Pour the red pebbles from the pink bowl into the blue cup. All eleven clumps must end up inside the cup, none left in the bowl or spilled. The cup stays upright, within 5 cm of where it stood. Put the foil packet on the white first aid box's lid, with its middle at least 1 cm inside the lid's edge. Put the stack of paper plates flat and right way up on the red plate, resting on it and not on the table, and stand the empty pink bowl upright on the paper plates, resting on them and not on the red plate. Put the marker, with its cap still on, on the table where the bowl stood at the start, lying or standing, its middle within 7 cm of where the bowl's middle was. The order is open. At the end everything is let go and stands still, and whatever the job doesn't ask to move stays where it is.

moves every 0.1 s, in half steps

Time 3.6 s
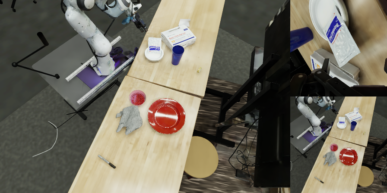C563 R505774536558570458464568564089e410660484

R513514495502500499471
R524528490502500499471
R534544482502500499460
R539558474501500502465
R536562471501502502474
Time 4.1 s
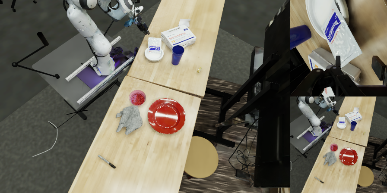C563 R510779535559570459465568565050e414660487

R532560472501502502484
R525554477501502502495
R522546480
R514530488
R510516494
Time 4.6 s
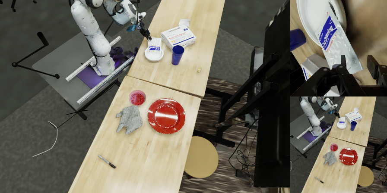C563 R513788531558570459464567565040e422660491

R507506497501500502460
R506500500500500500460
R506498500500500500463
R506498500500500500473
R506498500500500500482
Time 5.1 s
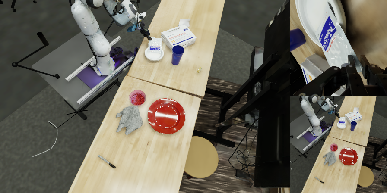C563 R514788531558570459465567565015e422660492

R502500499500500500485
R504484494501500502486
R507468491499500503486
R512442487499500503487
R513422484
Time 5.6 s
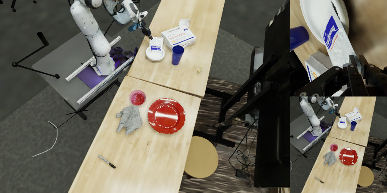C563 R517784530559570459465568565012e420660490

R509404484501500502488
R503396486501500502490
R493406488501500502493
R487420490501502504495
R482450492
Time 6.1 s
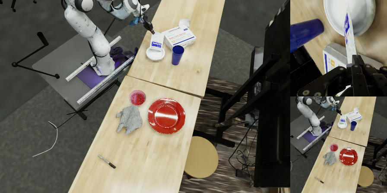C563 R520769529559570460465567565002e411660484

R482470492
R483484494
R483490494
R485490495
R490490497
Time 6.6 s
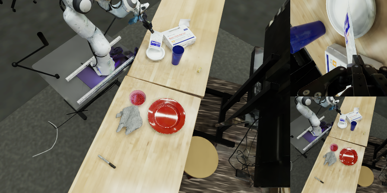C563 R518766528558571459464567565001e408660482

R495494498
R499498496
hold
R499504498
hold
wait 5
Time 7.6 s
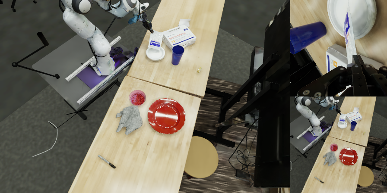C563 R518766528557571459464567565001e407660481

hold
R510486503495492498499
R517472506492486497499
R539438510482472492499
R558406516476460488499
R595394533468450485499
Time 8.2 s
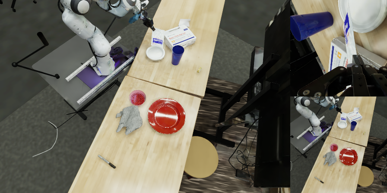C563 R522758529564566461458573554001e407660480

R623394548465442484499
R650434567466444486499
R668478579468450489499
R674536583472458494499
R676578584475466497499
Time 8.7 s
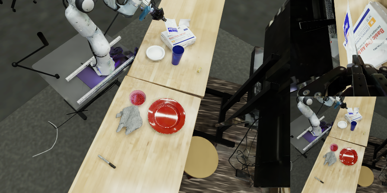C563 R545747539581551472454586522001e416660485

R650604567485476500499
R625614553494484500499
R590600537498490501499
R566580525502494499499
R547548520504494499499
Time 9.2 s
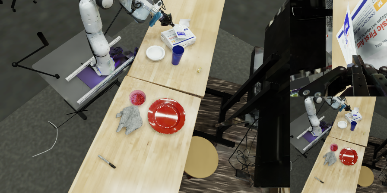C563 R561764544583550474451587512001e438662497

R533524517506496498499
R525508514506496498499
R520502513506496498499
R518502512506496498499
R517504510504496499499
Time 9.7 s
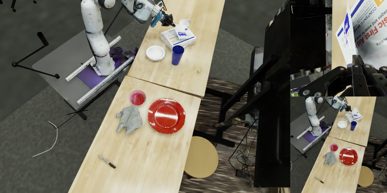C563 R563765545583550475452587513001e441663498

R514508507
R510508504
R506506504
R503502503
hold
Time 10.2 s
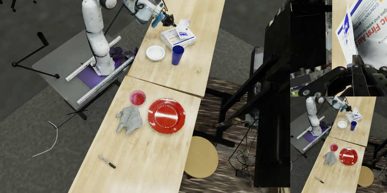C563 R565766546584550477452587513002e442664499

hold
hold
hold
R496506500500500500539
R494512500500500500539
R494516500500500500536
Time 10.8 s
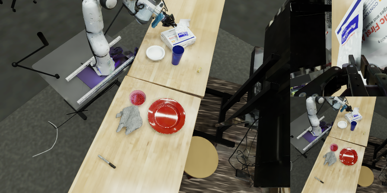C563 R565767546584550477452587513019e443664499

R491520499500500500526
R474514504500500500517
R456510509500500500507
R435504515
R419500518
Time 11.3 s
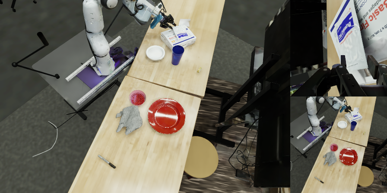C563 R562771549583551479451586513040e442664499

R405476504499504498500
R396454488499508498500
R376444449501518502500
R358444415502524506500
R341464387503532512500
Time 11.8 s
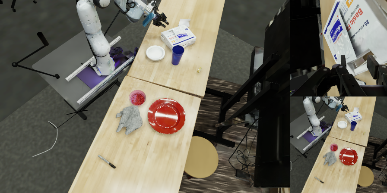C563 R548768550581554477450584519040e432661496

R330482372504538516500
R341512376509548522500
R358534387511556528500
R384552404515560531500
R405564420515562533500
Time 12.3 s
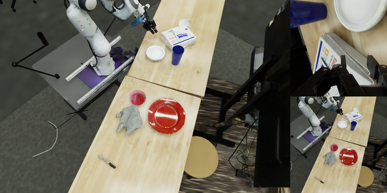C563 R522772531560569460448572547040e415659486

R421568432513558533500
R429568440513556533500
R443558454509544529500
R454546465506534521500
R465528477502522514500
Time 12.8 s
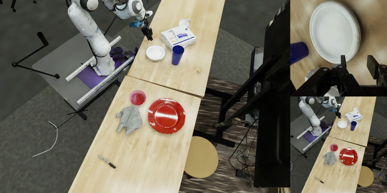C563 R514782523537581455454559567040e418659486

R474516483500514511500
R478508487497510508500
R480504489497508508500
R481504490496508506500
R481504490496506506500
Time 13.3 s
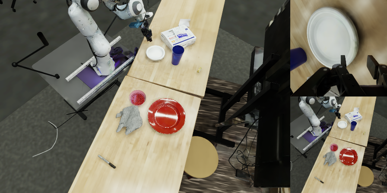C563 R512783522534582454456557569040e419659487

R484502493496504506500
R488500498
R494500500
hold
hold
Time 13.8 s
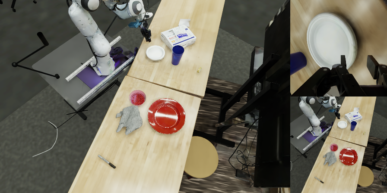C563 R510783521531582452456557569040e419659487

hold
hold
hold
hold
R505512491
R511526485
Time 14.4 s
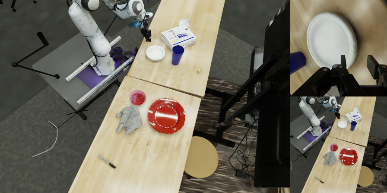C563 R510784521531582452455557568040e420659487

R519540477
R525550471
R529550471
R527548472
R523542476504500494500
